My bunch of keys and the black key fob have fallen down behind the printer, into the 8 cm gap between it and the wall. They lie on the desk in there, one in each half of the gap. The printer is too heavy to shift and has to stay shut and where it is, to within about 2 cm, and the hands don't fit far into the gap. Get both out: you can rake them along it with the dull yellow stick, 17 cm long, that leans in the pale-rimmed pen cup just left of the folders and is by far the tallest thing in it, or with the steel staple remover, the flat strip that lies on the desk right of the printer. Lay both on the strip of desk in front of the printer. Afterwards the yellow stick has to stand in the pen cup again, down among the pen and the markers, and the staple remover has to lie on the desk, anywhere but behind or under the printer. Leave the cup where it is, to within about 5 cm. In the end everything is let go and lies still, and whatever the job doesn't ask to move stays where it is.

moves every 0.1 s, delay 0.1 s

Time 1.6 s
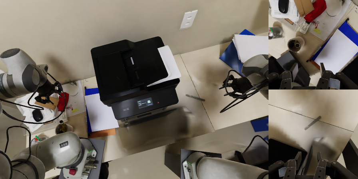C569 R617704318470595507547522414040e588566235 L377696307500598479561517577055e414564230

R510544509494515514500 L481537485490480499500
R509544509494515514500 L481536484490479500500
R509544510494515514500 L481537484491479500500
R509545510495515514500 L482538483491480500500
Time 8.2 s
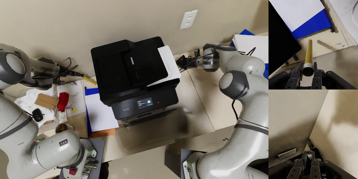C569 R566755399420551531539584461015e604637296 L388740370556581517419549534026e382592295

L502499501
L502499501
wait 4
R495499510504499497490 L511504506500497496490
R489497520508499495490 L522508512501493492490
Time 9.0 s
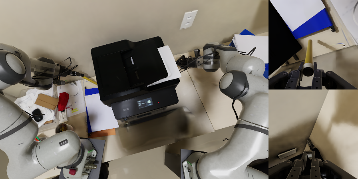C569 R566754400420552532540584463015e603637296 L390740371557580518420550533026e381594296

R481497528512498493490 L530514519500489487490
R477499528514496493490 L528517522500486485490
R479500524514496495490 L526515522500487484490
R480499521512496496490 L524514520500488485490
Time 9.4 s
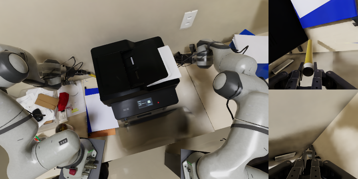C569 R558753410423553536549585479015e598640297 L401745377567569528426564520026e378600299

R474500517512495496490 L524512519499490487490
R466500518513494496490 L524512518499491488490
R457503514512494496490 L527512516499493490490
R454506510511495496490 L528512515500493491490
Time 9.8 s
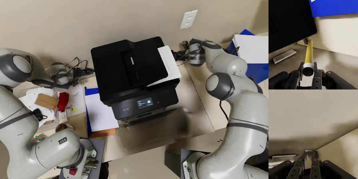C569 R543752417423550539555584501015e591645299 L413751385574556537438578508026e374611304

R455506503508496497490 L531511515500494492490
R459505499505498498490 L532511515500495493490
R468506496503499499490 L532510514499496495490
R474505496 L533509514499496496490
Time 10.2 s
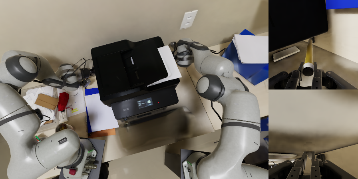C569 R527754417422549539557582510015e585649300 L425755389577549542445584503026e375618307

R484511497 L534508513500498498490
R491516498 L534509513500498498490
R497519500 L528508511
R499518501 L523507508
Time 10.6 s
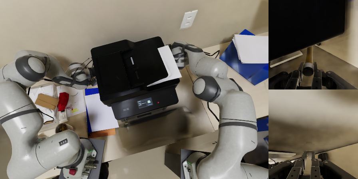C569 R520759415422549539557581510015e582652300 L439758394577546544448586501026e379624311

R511506505502501498490 L513511505
R523497507503500495490 L506516504
R534493505503500493490 L491511498500500503490
R533493500502500493490 L478500495500500505490
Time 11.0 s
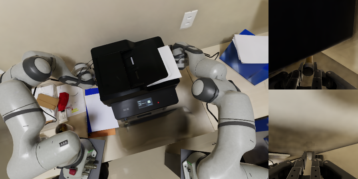C569 R526761417425551541561579513015e582654300 L444763395577546545448585500026e381627313

R532496497502500492490 L470490489499500508490
R531495496502500492490 L470491485499500507490
R531495494502500492490 L472493484499500507490
R531495491503500493490 L471493486499500507490
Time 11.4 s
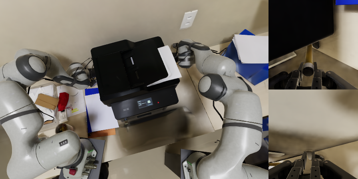C569 R539758417431558543568571515015e587645300 L433760391571554544440580499026e380620310

R530495490503500493490 L471492485499500508490
R530494490502500493490 L472492484499500508490
R530494490502500492490 L473493483499500507490
R529495489503500492490 L472493484499500507490
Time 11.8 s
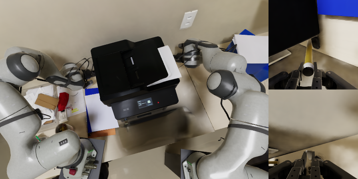C569 R552756414437563545575563517015e592637299 L421757385564563544431572498026e379612306

R525496490502500494490 L473493483499500508490
R521497491502500495490 L473493482499500508490
R511498496501499497490 L475493481498499508490
R502500498 L474494480498499508490
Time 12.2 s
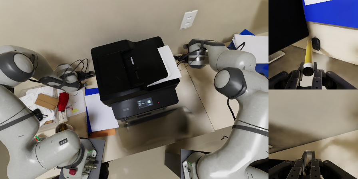C569 R562754410442566547580556519015e596631297 L409754378556571543423563496026e380604302

R498501499 L478494483499500507490
L482495485499500505490
L491498493
L497500498
